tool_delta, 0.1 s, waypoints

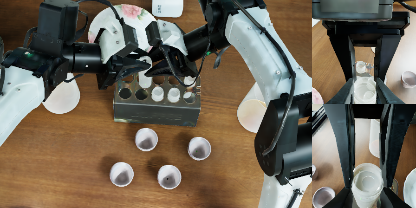R 14 645 350, -83 52 -18, -21 2 98, 28. L -1 616 348, 90 39 18, 20 -1 -98, 22. Camera 856, 4 92 38, 100 -4 0

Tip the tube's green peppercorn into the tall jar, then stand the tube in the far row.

R499500499500500501495 L500500500501500501497
